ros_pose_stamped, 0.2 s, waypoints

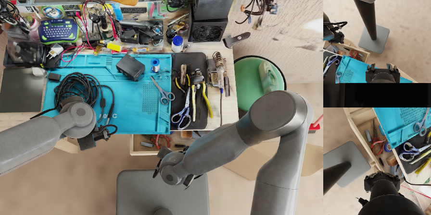R 303 -102 -44, 22 -21 -95, 82 -49 30, 0. L 339 231 103, -8 0 -100, -33 94 3, 60. Camera 180 7 1074, 28 -1 -96, -3 -100 0
right_pose: {position: {x: 0.3031, y: -0.1021, z: -0.0443}, orientation: {x: 0.862, y: 0.482, z: 0.047, w: 0.148}}
right_gripper: {position: 0.0000}
left_pose: {position: {x: 0.3391, y: 0.2309, z: 0.1026}, orientation: {x: 0.166, y: -0.985, z: -0.007, w: 0.039}}
left_gripper: {position: 0.0603}

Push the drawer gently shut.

right_pose: {position: {x: 0.3187, y: -0.1015, z: -0.0435}, orientation: {x: 0.861, y: 0.480, z: 0.063, w: 0.153}}
left_pose: {position: {x: 0.3393, y: 0.2308, z: 0.1026}, orientation: {x: 0.166, y: -0.985, z: -0.006, w: 0.039}}
left_gripper: {position: 0.0602}
